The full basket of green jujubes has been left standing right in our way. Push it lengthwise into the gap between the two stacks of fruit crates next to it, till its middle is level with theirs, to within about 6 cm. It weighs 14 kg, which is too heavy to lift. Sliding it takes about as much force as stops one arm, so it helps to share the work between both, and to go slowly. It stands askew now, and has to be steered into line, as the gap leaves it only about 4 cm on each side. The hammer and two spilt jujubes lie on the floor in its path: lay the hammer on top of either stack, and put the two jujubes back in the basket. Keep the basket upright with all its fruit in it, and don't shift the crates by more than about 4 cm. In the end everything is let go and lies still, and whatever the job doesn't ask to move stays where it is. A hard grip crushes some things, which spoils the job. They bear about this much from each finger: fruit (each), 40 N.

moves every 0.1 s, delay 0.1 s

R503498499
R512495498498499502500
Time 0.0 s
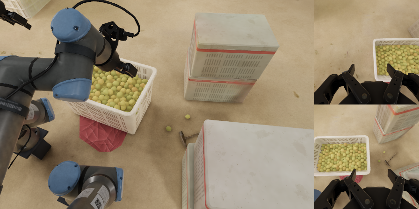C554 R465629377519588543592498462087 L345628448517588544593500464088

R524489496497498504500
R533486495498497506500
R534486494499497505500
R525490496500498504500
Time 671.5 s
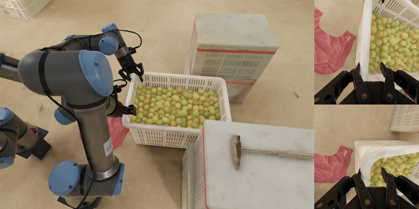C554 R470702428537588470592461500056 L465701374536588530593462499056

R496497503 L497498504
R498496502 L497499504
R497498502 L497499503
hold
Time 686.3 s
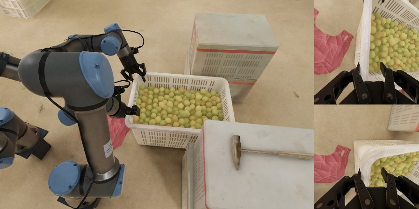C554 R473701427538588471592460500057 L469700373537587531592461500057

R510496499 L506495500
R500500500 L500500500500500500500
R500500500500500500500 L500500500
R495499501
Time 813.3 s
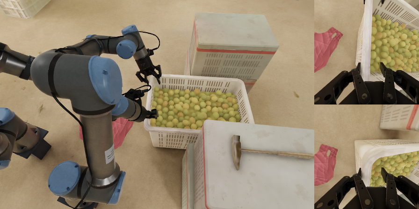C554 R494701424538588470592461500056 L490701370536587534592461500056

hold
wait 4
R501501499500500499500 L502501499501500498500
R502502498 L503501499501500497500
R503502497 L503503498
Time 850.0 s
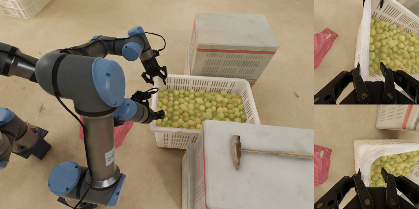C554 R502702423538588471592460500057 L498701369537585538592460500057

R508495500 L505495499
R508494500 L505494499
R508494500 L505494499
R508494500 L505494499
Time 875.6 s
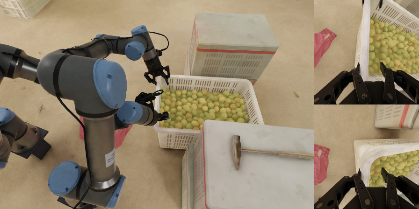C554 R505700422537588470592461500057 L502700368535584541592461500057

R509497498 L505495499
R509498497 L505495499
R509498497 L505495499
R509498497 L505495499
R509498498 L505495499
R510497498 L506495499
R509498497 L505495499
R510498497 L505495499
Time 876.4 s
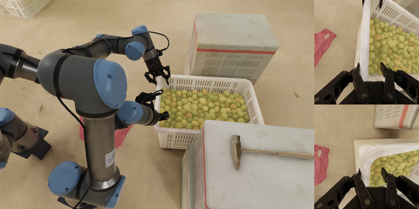C554 R506700422537588470592461500057 L503700368536584541592461500057

R510498497 L506495499
R510497497 L506495499
R510497497 L506495499
R510497497 L506495499
R510497498 L506495499
R509498498 L505496499
R509498498 L505495499
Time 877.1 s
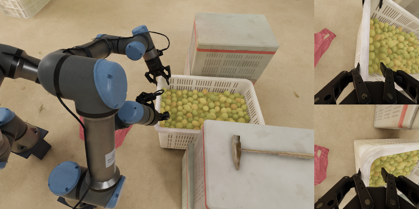C554 R506700422537588470592461500057 L503700368536584541592461500057

R509498498 L505495499
R509498498 L505495499
R509498497 L505495499
R510498498 L505495499
R510498498 L506495499
R510497498 L506495499
R510497497 L506495499
R510497498 L505495499
R500500500 L500500500500500500500
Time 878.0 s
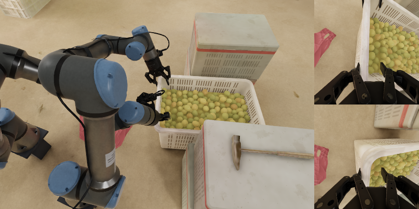C554 R506701422538588470592461500056 L503700367535584541592462500057

R500500500500500500500 L500500500
R495499500
R496499499
R496501499
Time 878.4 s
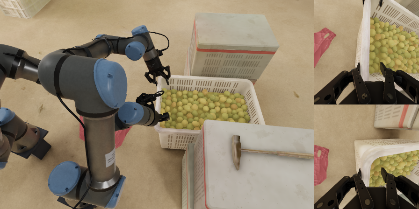C554 R505701422538588470592461500056 L503701367535584541592461500056

R499501499
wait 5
R501501499
R502502499500500498500 L500501500500500498500
R502502499
R502501499
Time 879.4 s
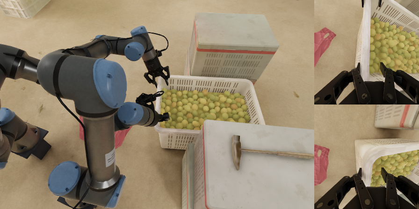C554 R505701422538588470592460500056 L503701367536584541592461500056

R502501500 L501500501
R502501500
R502502499
R502502499 L500500501
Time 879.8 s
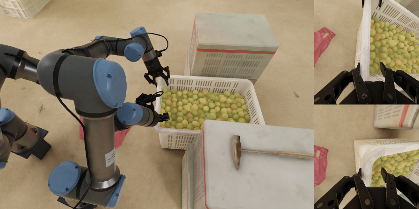C554 R505701421539587470591459500056 L503701367537584541592460500056

R503502499 L500501501
R503501499 L500500500
R503501500 L501499500
R503500500 L501498500
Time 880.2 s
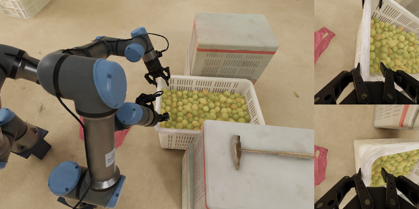C554 R506702421539587470591459500056 L503701367537584541592460500056

R503500500 L502497500
R503499500 L502497500
R503499500 L502497499
R503500500 L502498499
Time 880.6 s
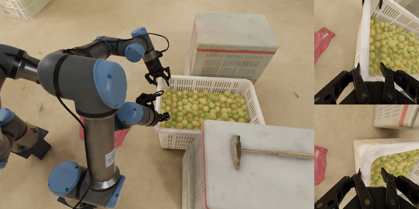C554 R506702421539587470591459500056 L503701367536584541592460500056

R503500500 L502498500
R503500500 L502498500
R503500500 L502498500
R503500500 L502498499
R503500500 L502498499
R503500500 L502498500
R503500500 L502498500
R503500500 L502498500
R503500500 L502498499
R503500500 L502498499
R503500500 L502498500
R503500500 L502498500
R504499500 L502497500
R505499500 L502497499
R505499500 L503497499
R506498500 L503496499
R506498500 L503496499
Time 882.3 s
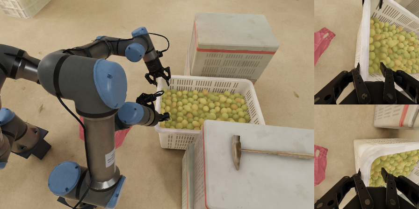C554 R506702421538587470592460500056 L503701367536584541592461500057

R507497500 L504495499
R507497500 L504495499
R507496500 L504494499
R507496500 L504494499
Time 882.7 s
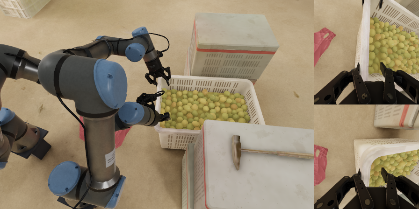C554 R506702421538587470592460500057 L503701367536584541592461500057

R508496500 L505493499
R508495500 L505493499
R508495500 L505493499
R508495500 L505492499
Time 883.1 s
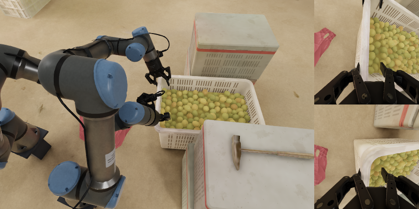C554 R507701421538587470592460500057 L504701368535584541592461500057

R508495500 L505492499
R508494500 L505492499
R508494500 L505492499
R508495500 L505493499
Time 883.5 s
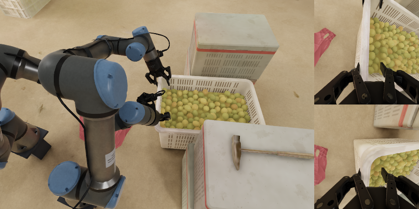C554 R507701421538587470592460500057 L504700368535584541592461500057

R508495500 L505493499
R508496500 L505493499
R508496500 L505493499
R508496500 L505494499
R509496500 L505494499
R509496500 L505494499
R509496500 L506494499
R509496500 L506494499
R509496500 L506494499
R509496500 L506494499
R509497500 L506494499
R509497500 L506494499
R509496500 L505494500
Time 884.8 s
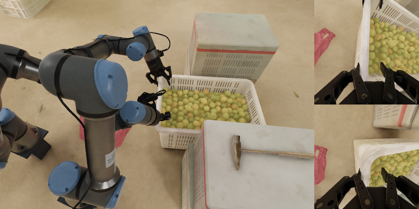C554 R508701421538588470592460500057 L504700368535584541592461500057

R509497500 L506494499
R509497500 L506494499
R509497500 L506494499
R500500500500500500500 L500500500500500500500
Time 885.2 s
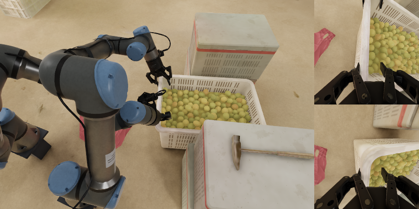C554 R508701421538588470592460500057 L504701368535584541592462500057

R500500500 L500500500
R499497499 L499502500
R497501500 L493502498
R497501500 L496499498
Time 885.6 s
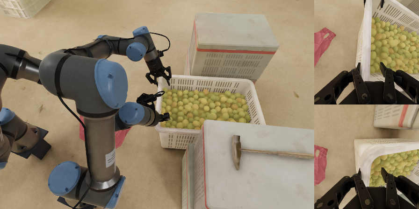C554 R507701421538588470592460500056 L503702368535584541592462500056

L496499498
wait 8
R501500500 L502499501
R503501501501500499500 L503499502501500498500
R504501501 L504499503
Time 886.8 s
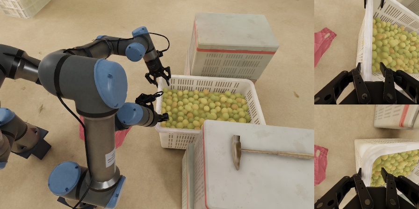C554 R507701421538588470592460500056 L502701367536584541592461500056

R504502501 L504502504
R503501500 L503502502
R503500500 L503500502
R503499500 L502499501
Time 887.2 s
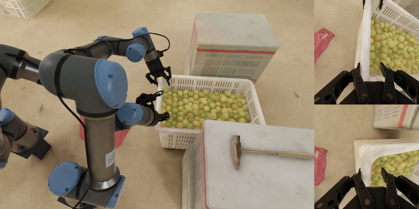C554 R507702422539588471591460500056 L504701368537583541591460500056

R503499499 L503499500
R504499499 L502499500
R505498499 L503498500
R506498499 L503497500
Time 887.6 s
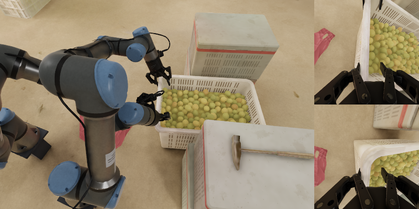C554 R508702422538588471592460500056 L504701368536583541592460500057

R506497499 L504497500
R506497499 L504496500
R507496499 L505496500
R507496499 L505495500
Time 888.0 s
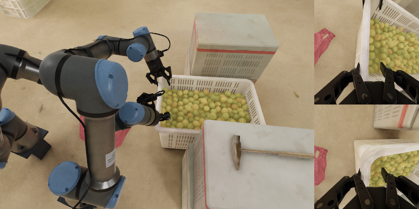C554 R508702422538588471592460500057 L504701368536584541592461500057

R507495499 L505494500
R507495499 L505494500
R507495499 L505494500
R508495499 L505494500
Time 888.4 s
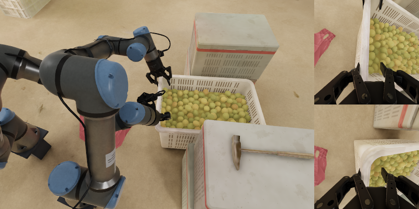C554 R508701422538588471592461500057 L504700368535584541592461500057

R508495499 L505494500
R508494499 L506493500
R508494499 L506493500
R508494499 L506493500
R507495499 L505493500
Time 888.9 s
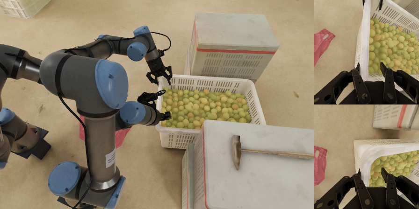C554 R508701422538588471592461500057 L505700368535584542592461500057

R508495499 L505494500
R508495499 L505494500
R508495499 L505494500
R508495499 L506494500
R508496499 L506494500
R508496499 L506495500
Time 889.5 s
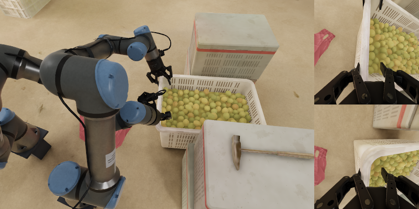C554 R508701422538588471592461500057 L505700368535584542592461500057

R508496499 L505495500
R500500500500500500500 L500500500500500500500
R500500500 L500500500
L496499498
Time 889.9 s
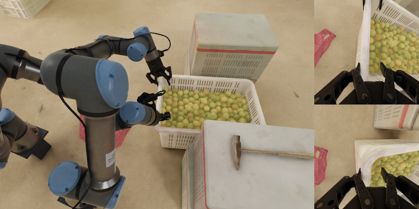C554 R508702422537588471592461500056 L504700368535584541593462500057

L498498498
L497500499
hold
hold
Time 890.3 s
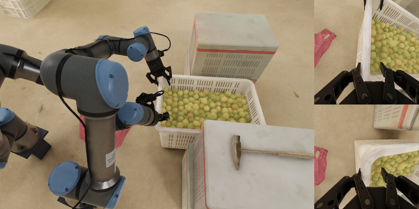C554 R508702422538588471592461500056 L503700368535584541592461500056

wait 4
R500500500499500499500 L501501501
L501502501500500498500
L502503501
R501500500 L501505502
L501505502
R501499500 L502504502
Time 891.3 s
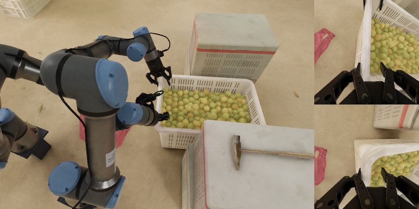C554 R508702422538587470592460500056 L503701368537583542591460500056

R502499500 L502502501
R502499500 L502500500
R503499499 L502499500
R503499499 L502499500
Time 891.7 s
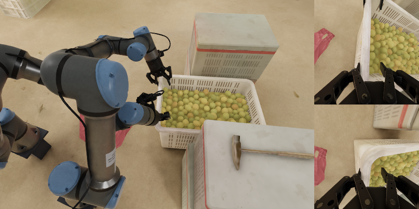C554 R508702422538587470592460500056 L504701369537583542591460500056

R504498499 L502499500
R505498499 L502498499
R505497499 L503498499
R506497499 L504497499
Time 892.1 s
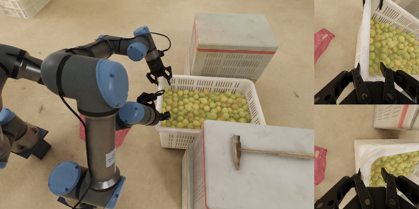C554 R508702422538588470592461501056 L504701369536583541592460500057

R506496499 L504496499
R507496499 L504496499
R507496499 L504495499
R507495499 L504495499
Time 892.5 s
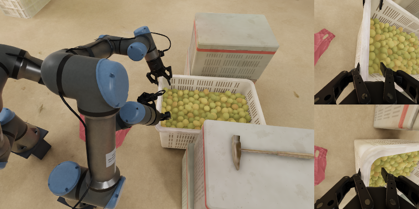C554 R508702422537588470592461501057 L504701369536584542592461500057

R507495499 L505494499
R508494499 L505494499
R507495499 L505494499
R507494499 L505494499
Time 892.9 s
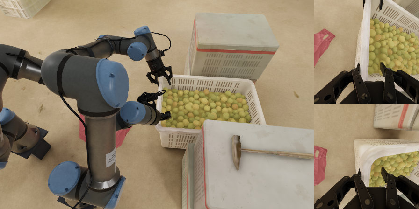C554 R508701422537588470592461501057 L505700369535584542592461500057

R507495498 L504494499
R507494498 L505494499
R507494498 L505494499
R507494498 L505493499
R508494499 L505493499
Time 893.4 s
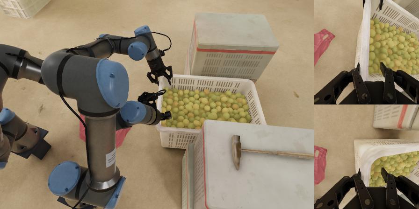C554 R509701422537588470592461501057 L505700369535584541592461500057

R508494499 L505494499
R508494499 L505494499
R507496499 L505495499
R507496499 L505495499
